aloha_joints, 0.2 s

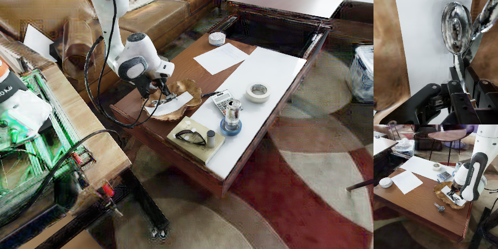R joints 9 71 1 -116 12 199 8, 480 53 49, 17 -3 -98, 21 98 1, 15. Camera 153 -603 725, 33 53 -78, 77 -63 -11
[0.164, 1.244, 0.017, -2.028, 0.215, 3.470, 0.146, 0.18]

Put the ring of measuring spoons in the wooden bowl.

[0.182, 1.268, 0.004, -1.991, 0.227, 3.464, 0.143, 0.00]
